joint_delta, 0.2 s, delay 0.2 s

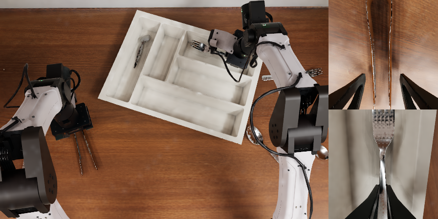R joints 4 141 119 -48 -8 -67, 555 -186 36, 31 16 -94, 91 -32 25, 12. L joints 5 110 69 -51 1 -13, 320 278 22, -7 -4 -100, 33 -94 1, 57. Camera 59 51 903, 34 -3 -94, -2 -100 2

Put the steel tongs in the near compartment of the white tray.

R499510492509501501488 L501518502500500496501
